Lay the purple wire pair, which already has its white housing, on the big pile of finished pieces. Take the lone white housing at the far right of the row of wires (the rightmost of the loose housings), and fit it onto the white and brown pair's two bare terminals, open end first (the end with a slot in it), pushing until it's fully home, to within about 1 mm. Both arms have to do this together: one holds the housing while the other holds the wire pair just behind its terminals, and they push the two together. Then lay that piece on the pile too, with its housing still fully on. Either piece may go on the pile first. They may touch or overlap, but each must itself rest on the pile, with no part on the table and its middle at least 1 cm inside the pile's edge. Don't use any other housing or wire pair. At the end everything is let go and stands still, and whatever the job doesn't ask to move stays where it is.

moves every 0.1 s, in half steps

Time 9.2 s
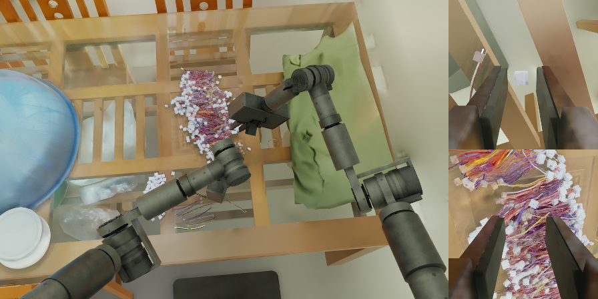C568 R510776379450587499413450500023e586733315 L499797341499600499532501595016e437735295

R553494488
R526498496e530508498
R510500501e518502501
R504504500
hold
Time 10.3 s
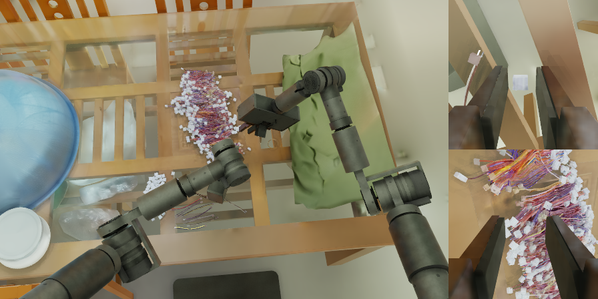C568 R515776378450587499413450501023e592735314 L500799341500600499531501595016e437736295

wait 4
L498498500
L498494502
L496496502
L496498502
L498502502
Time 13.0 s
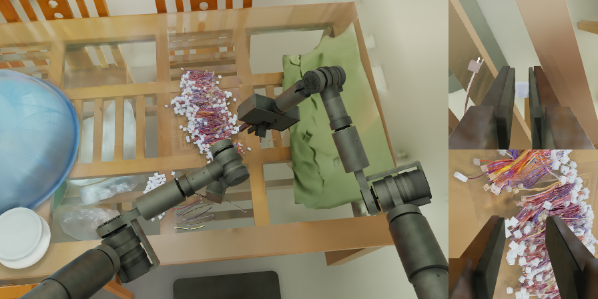C568 R515776378450587499413450501023e592735314 L499800341499600499532501595008e436735295

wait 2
L500464500500502500500
L500428500500506500500
L497422508502546498500
L493428509502584498500
L481440517502590500500
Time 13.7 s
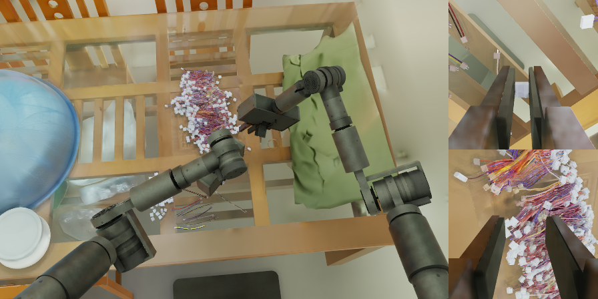C568 R515776378450587499413450501023e592736314 L498784341500600499569501572008e434730300

L478448520502592500500
L474454522502592500500
L468456524502592500500e476474522
R497504464506490494500 L466460525502592500500e479478516
R494506427511480489500 L470462522500592500500
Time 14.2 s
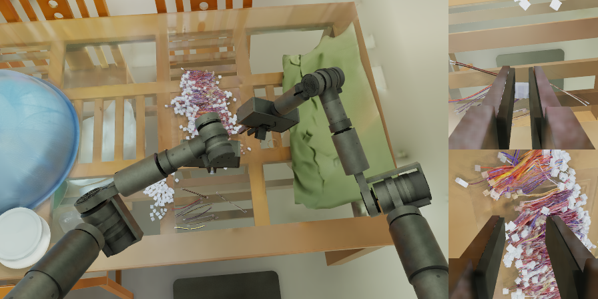C568 R515775373453588500412453495023e592737313 L491773346499600499599500488008e427721307

R492514403518462477500 L466462525502592500500
R490516393523446468500 L464460527502592500500
R487514389521440464500e492496503 L462460525502592500500e479478512
R487512389519440465500e485488511 L464460527502592500500e485484509
R490510393515438465495 L470462522500592500500
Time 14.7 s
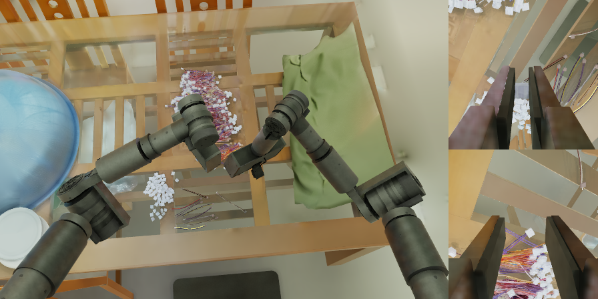C568 R513779344482598498418484445022e590739311 L483763351499600500550500413008e420713312

R487510391511436465495 L468460524502592500500
R485532407506450474494 L466460525502564500500e483482509
R487556417504462480495e480502496 L462460525502540500500e492490503
R494564451501480488500e500506498 L485478511500520498500
R499558486500494496500 L496494504
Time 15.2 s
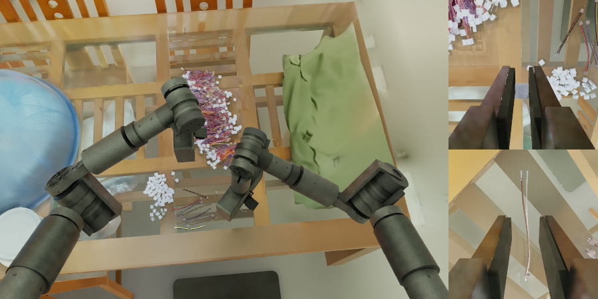C568 R510790325500600500441500420016e584739310 L476755356500600501507501400008e416708314

R502534496
R504512496 Le508506497
Le508506497
hold
hold
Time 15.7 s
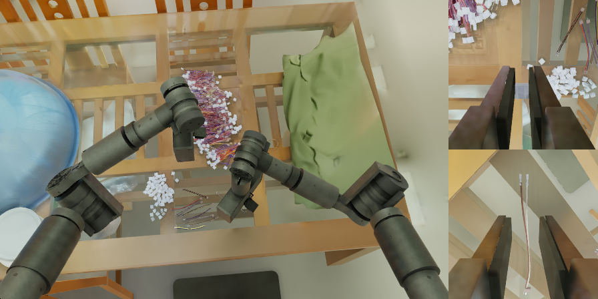C568 R511793324500600499441500420015e585740309 L476754356500600501507501400008e416709314

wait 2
R500516500
R500532500500498500500
R502532498
R504524500
R502516500
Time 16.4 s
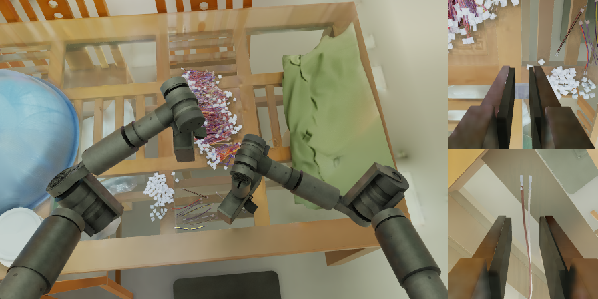C568 R511799325500600499441500419015e586741309 L476755356500600501507501400008e416709314

R500510500
R500504500
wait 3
R500502500
hold
R500502500
R500504500
hold
hold
R500498500
R500496500
R500498500502500500495
R500500500502500500495
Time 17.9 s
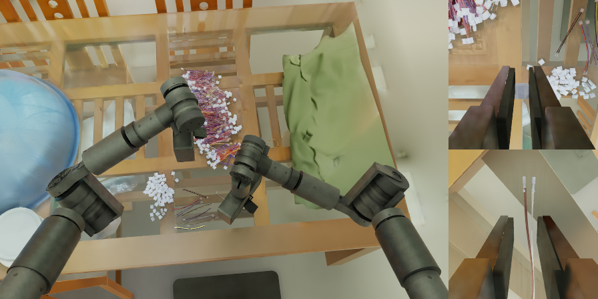C568 R511800325501600500441500419013e586741309 L476754356500600501507501400008e416709314

R500500500500500500495
R500500500500500500495
R500500500500500500495
R500500500500500500495
hold
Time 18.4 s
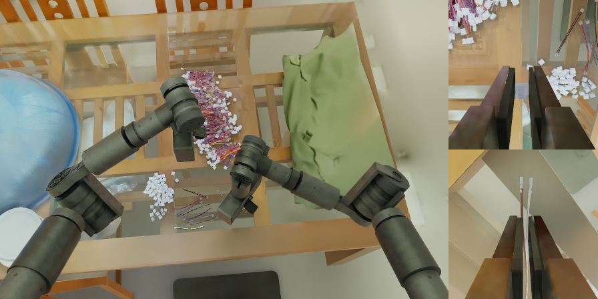C568 R511800325501600500441500419003e586741309 L476754356500600501507501400008e416709314

hold
hold
R500500498500500500506
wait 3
R500466500500506502500
R500430500500512504500
R498434506503540518500
R500452506506568531500
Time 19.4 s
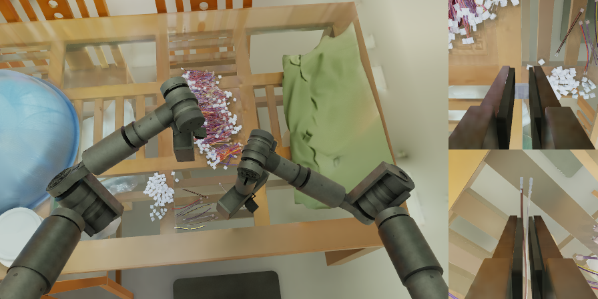C568 R511788325492600502424495435003e589742309 L476754356500600501507501400008e417709314

R506470500499576532500 L535494495498498498500
R506476498495576534500 L567490491498496496500
R508476501491574537500e538564431 L569488489493492481500e535506493
R510478499487574539500e534564422 L555490490487488467500e501522492
R510480497481572539500 L541496493485484463500
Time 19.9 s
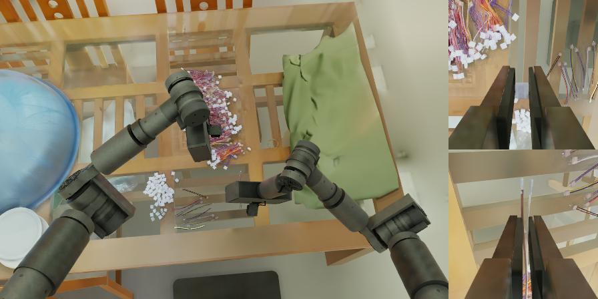C568 R511781326464593512407464501003e599756293 L490752354517598495514492401008e421710313

R512480497477568540500 L532496497485484465500
R514480499473568542500 L533496495481484464500
R516482499471568542500 L533496495481484464500e466524493
R516482499466564543500 L533498495481484464500e462522493
R516484497462560545500 L524500498480486468500
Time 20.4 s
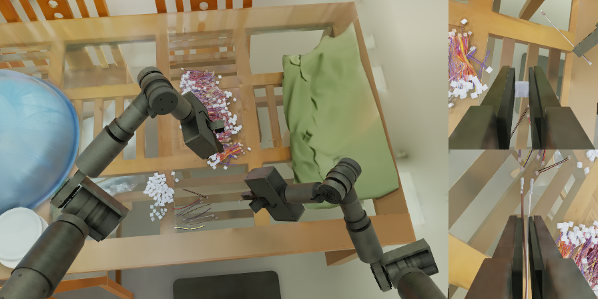C568 R514774327439577520448443564003e603768270 L499751352550585483521470407008e415718310

R516484497458558547500 L528498496478486468500
R516484497454554549500 L532496497477486466500
R516484497452550548500 L533496495475488466500e483528487
R516482499450548548500 L533498495474488468500e483524487
R516480499446544552500 L528500498476488470500
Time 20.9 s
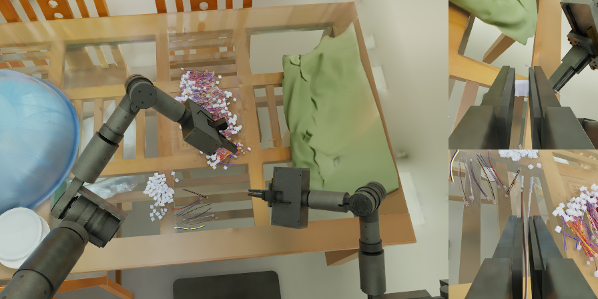C568 R518768328420554526510471595003e597772246 L509749351575561475518444419008e412726306

R514480499444540552500 L531498494474490468500
R514484501442536552500 L533498493472492468500
R514480501442532554500e464492447 L535496493472494468500e505520486
R514480503440526553500e471492464 L535496491472494468500e505514488
R516482503440522551500 L531500494474494470500
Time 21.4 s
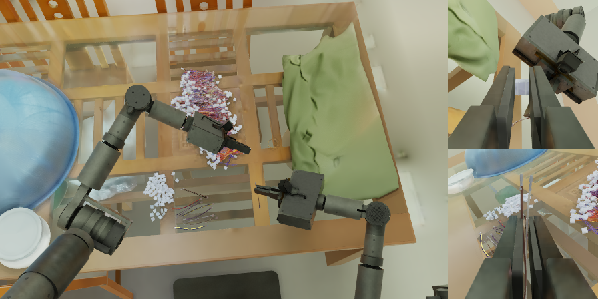C568 R522762328409529529537530588003e588771233 L517747350590531469504425434008e414732302

R513480509438518553500 L533500493472496468500
R511478509435514555500 L537494489470498468500
R513470519442508550500e489498507 L545496488478500476500
R512466527451504542500e507502519 L549496488485500485500e528486506
R508476531474502522500 L541496487492500493500e512490505
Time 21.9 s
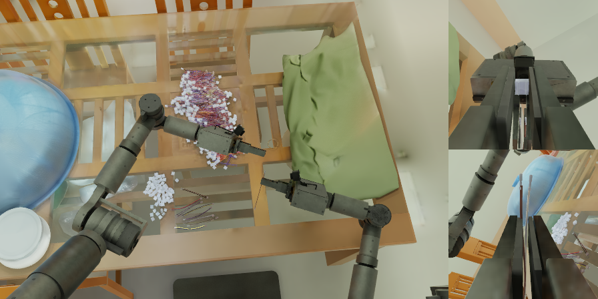C568 R525755332405501531516586548003e582770233 L528746347595501468484414452008e423732300

R501478532496500506500 L529502488
R502484522 L515500493
R505492510e525506508 L504500498
R506498506e528506500
R506502502 Le483492511
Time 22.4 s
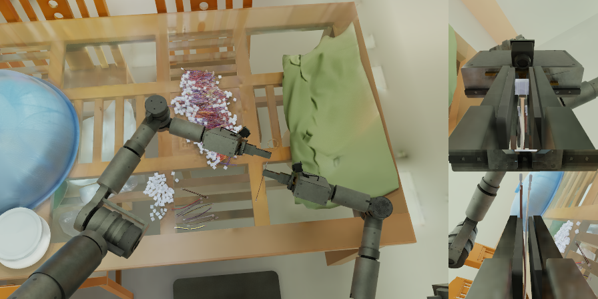C568 R526752337405499531515587547003e585771237 L531746346595500468484414452008e424732301

R504500502 Le483492509
L496506500
hold
hold
hold
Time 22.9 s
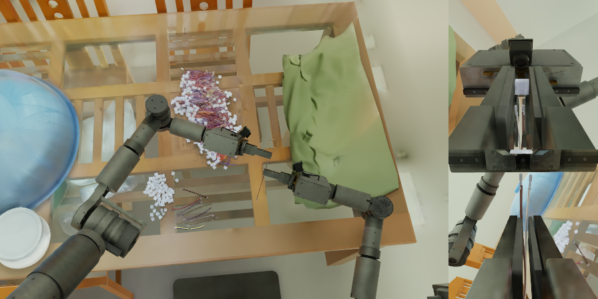C568 R527752337405500531515587547003e585771237 L531746346595501468484414452008e423731301

hold
hold
hold
hold
R496498498
R492498493
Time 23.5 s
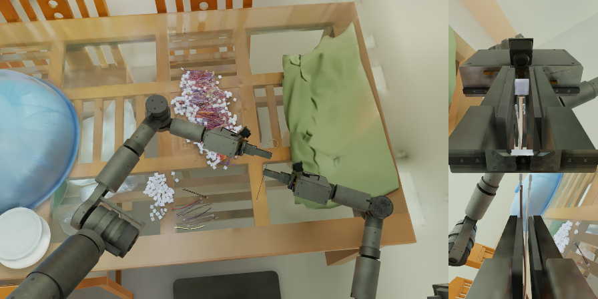C568 R526752337405500531515587548003e585771237 L531746346595501468484414452008e422731302

R496498496
R500498500
R502498502e516504499
R504500502e520504500
R504502502
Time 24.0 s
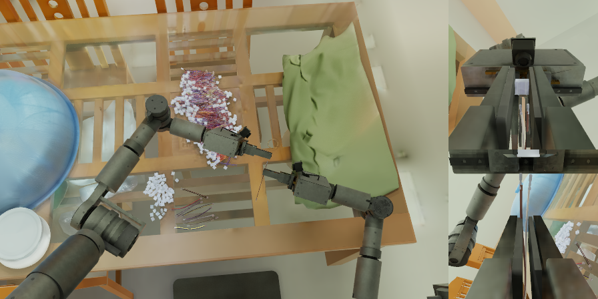C568 R526752337405499531515587548003e587771237 L531746346595501468484414452008e422731302

R504500502
hold
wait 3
R502498502
R504498504
R502498504
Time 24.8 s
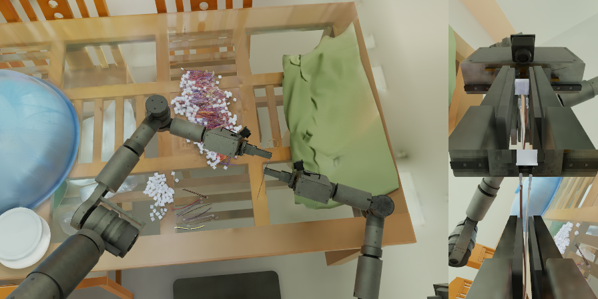C568 R527751338405500531515587548003e588771238 L531746346595501468484414452008e422731302

R502498502
R502498502
R502498504
R502498506
R502498506
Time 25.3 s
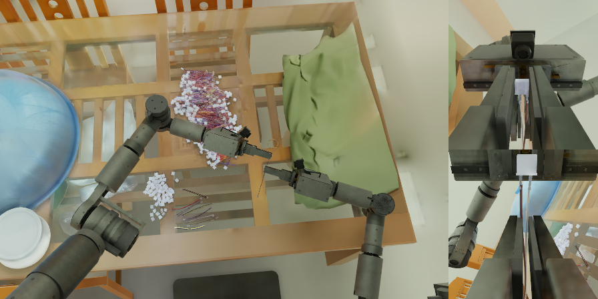C568 R527751338405499531515587548003e588771239 L531746346595501468484414452008e422731302

R502496504
R504496504
R504496506e512502503
R502498506
hold
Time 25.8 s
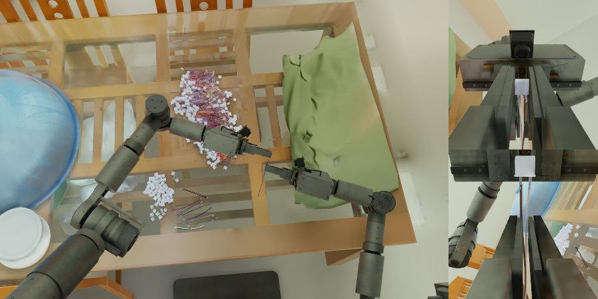C568 R528750339405500530515587548003e590772240 L531745346595500468484414452008e422731302

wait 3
R498502496
R497504490
R497508488
R497508488
R495508488
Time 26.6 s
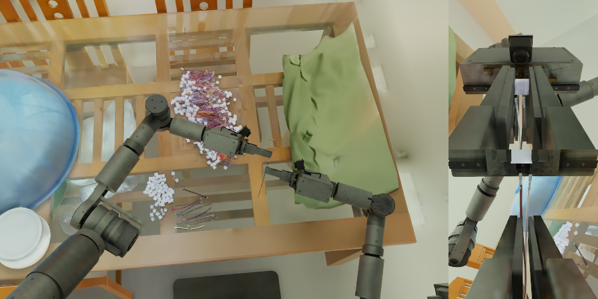C568 R528751338405500531515587547003e589772238 L531746346595501468484414452008e422731302

R495508488
R495504492
R494500496
R494500498
R494500498
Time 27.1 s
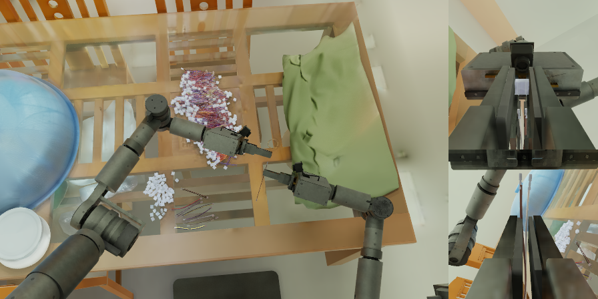C568 R527752337405499531515587547003e589771236 L531746346595501468484414452008e422731302

R496500500
R500500502
R504498502
R504498502
R504500502
R504498502e512502501
hold
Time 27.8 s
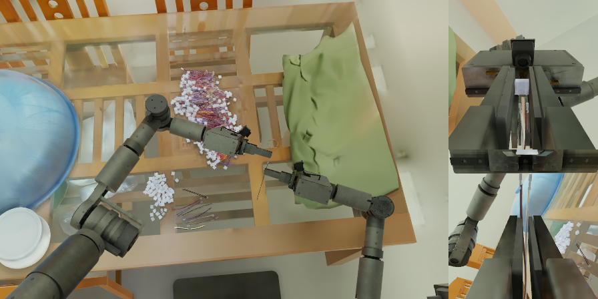C568 R527751337405499531515587547003e590772237 L531746346595501468484414452008e422731302

hold
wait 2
R494502500
R490502499
R494500500
R500498500
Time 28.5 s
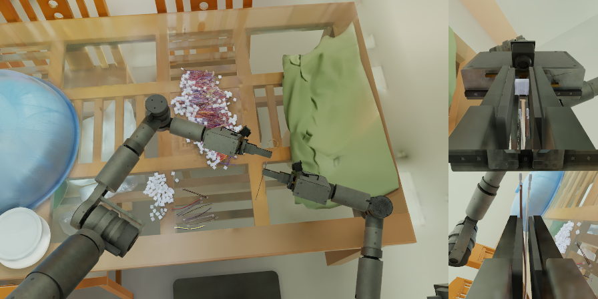C568 R526751337405500531515587547003e590772237 L531746346595501468484414452008e422731302

R504498502
R504498502
R504498504
R504498504
hold
hold
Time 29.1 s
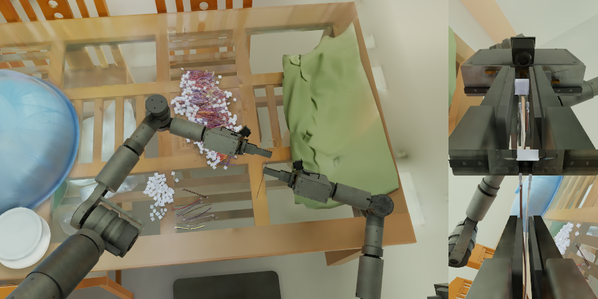C568 R527751338405500531515587548003e590772238 L531746346595501468484414452008e422731302

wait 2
R502500500
R504500502
R504500504
R504500504
R504498504
R504498504
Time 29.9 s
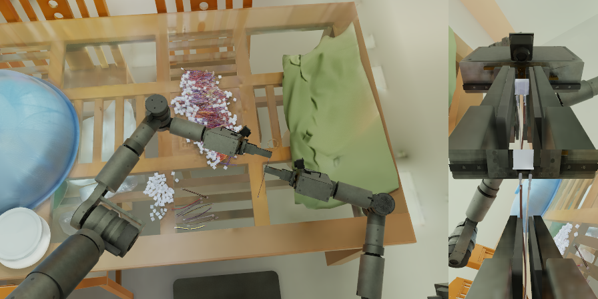C568 R527751339405500531515587548003e591772239 L531746346595501468484414452008e422731302

R502496504
R502496504
R502498504
R502498504
R504496506
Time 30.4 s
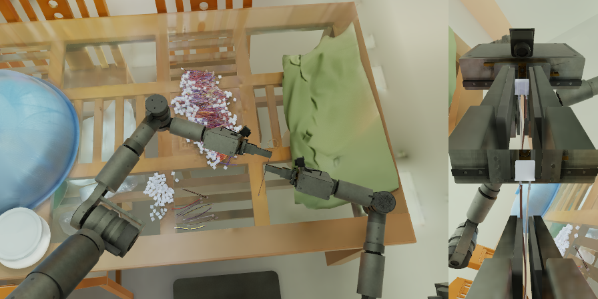C568 R528750340405499531515587548003e591772240 L531746346595501468484414452008e422731302

R504496506
R502498504
hold
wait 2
R500500500500500500514
R500500500500500500514
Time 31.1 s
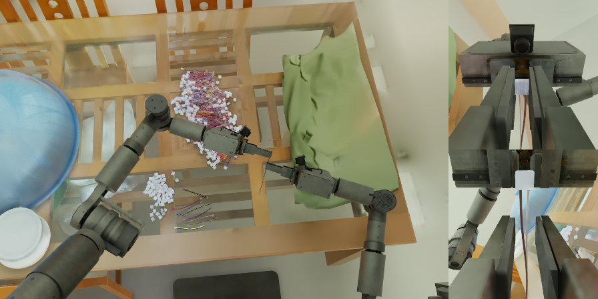C568 R528750340405499531515587548011e591772241 L531746346595501468484414452008e422731302

R500500500500500500505
hold
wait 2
R535500487 L474502526504500500500
R572498474 L448504552506498500500
R597498462 L453500566536494505500
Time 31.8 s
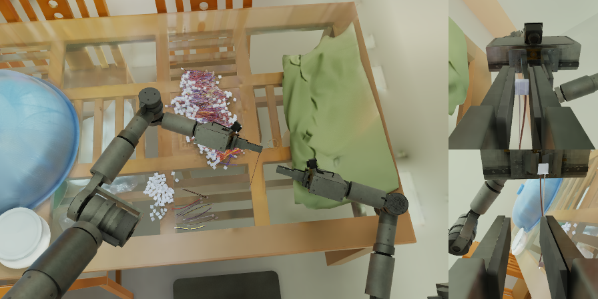C568 R538749337405499531514587548016e596772239 L525748352595504469485417445008e421724306

R604494456 L469504566563494511500
R585496461 L473508558573498514500
R562496471 L474514552575500516500
R531498484 L474520546573504516500
R508502497 L477522542571510518500
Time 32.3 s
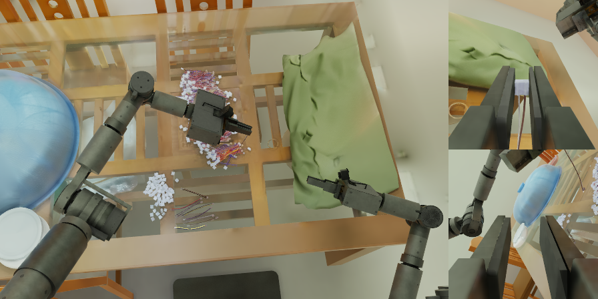C568 R554747330405499531515587548016e606772233 L518751367592533481492469405008e415720309

L477528540569514521500
L477530536569516521500
L477536534568520523500
L477538532566524525500
L477540532562528529500
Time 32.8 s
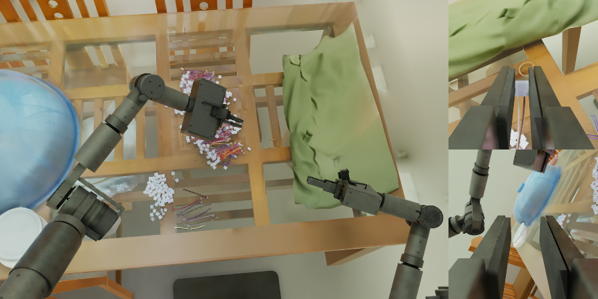C568 R554747330405499531515587548016e606772233 L512761376580560496473529408008e413718310

L480538530560530531500
L479536532560534533500
L479538532558536533500
L479538532553538534500
L480538528547540538500
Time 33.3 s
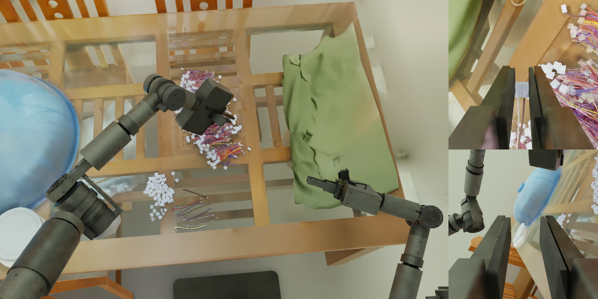C568 R554747330405499531515587548016e606772233 L506771384561579510438555444008e414713312

L479552536538536533500
L479566538528528526500
L486564525515514515500e543504493
L495556510e539510489
L504542500
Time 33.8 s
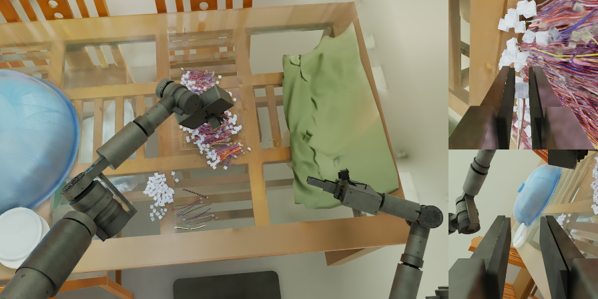C568 R554747330405499531515587548016e606772233 L501787393547587517418550471008e424711312

L504532498
L504514498
L502504498
hold
hold
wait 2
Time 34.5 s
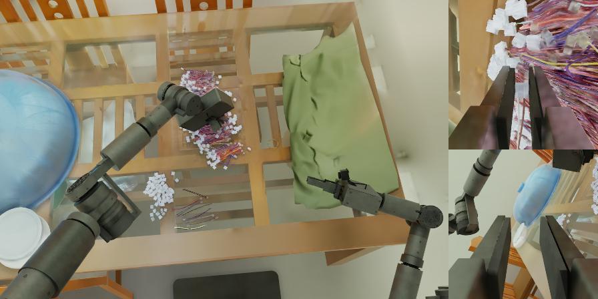C568 R554747330405499531515587548016e606772233 L501790393547587517418550471008e426711312

L500500500500500500514
L500500500500500500510
hold
hold
hold
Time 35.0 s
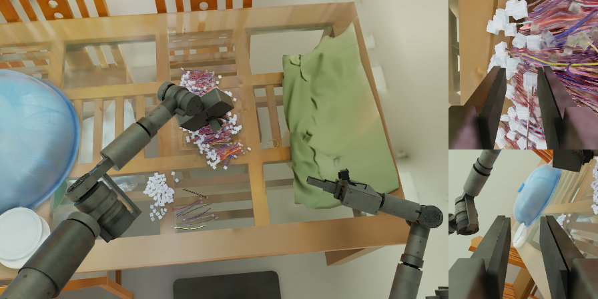C568 R554747330405499531515587548016e606772233 L501790393547587517418550471018e426711312

hold
L488472495
L477446492
L451440488495500514500
L433442485492498525500
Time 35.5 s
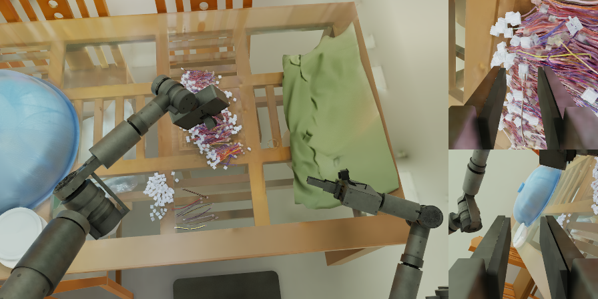C568 R554747330405499531515587548016e606772233 L495780389541590514415544469018e420710313

L429444486491500533505
L423460484487500539505e531448510
L427462484487500541506e548448506
L440462477487500537500
L443466479490500529505
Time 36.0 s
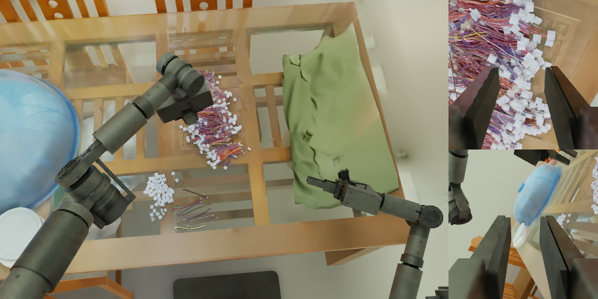C568 R554747330405499531515587548016e606772233 L475771384508600502406508466028e425697316

L443470483494502524500
L466484493497500512500
L490496501e504506498
Le504510496
L504500498
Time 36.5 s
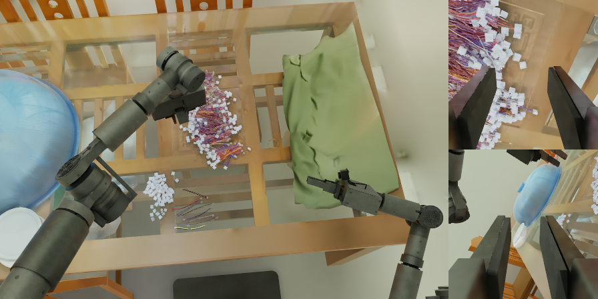C568 R554747330405499531515587548016e606772233 L469768383500600501406500466030e426695316

hold
hold
hold
hold
hold
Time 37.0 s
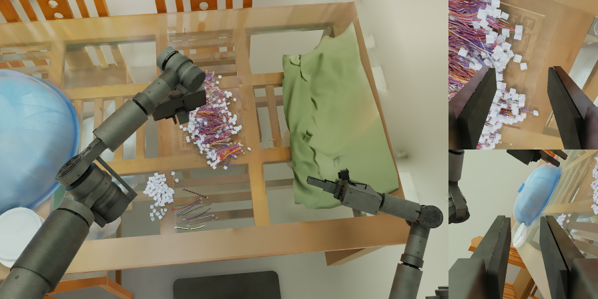C568 R554747330405499531515587548016e606772233 L469768383500600500406500466030e426695316

hold
hold
hold
hold
hold
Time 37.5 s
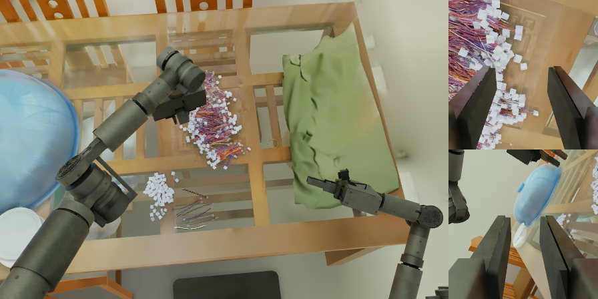C568 R554747330405499531515587548016e606772233 L469768383500600500406500466030e426695316

hold
hold
hold
hold
hold
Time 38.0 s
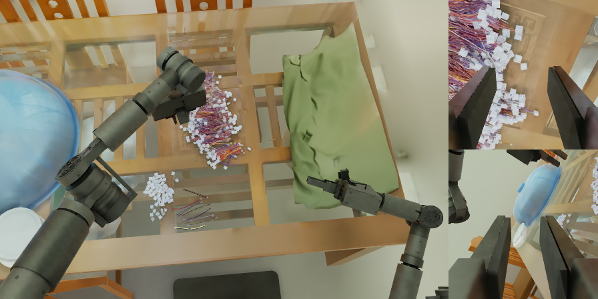C568 R554747330405499531515587548016e606772233 L469768383500600500406500466030e426695316

done
